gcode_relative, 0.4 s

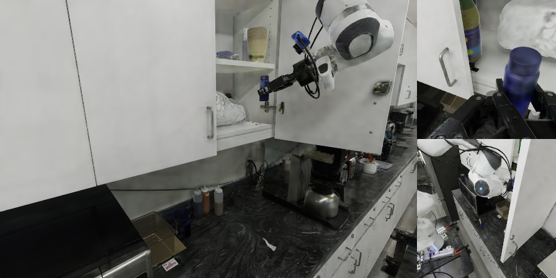R 598 -77 679, 84 37 -40, 39 -92 -3, 33. Camera 147 513 685, 77 -59 -23, -61 -79 -2

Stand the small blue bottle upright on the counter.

G91 G1 X-2.9 Y25.9 Z-40.2 A-0.1 B0.3 C2.3 S0.1
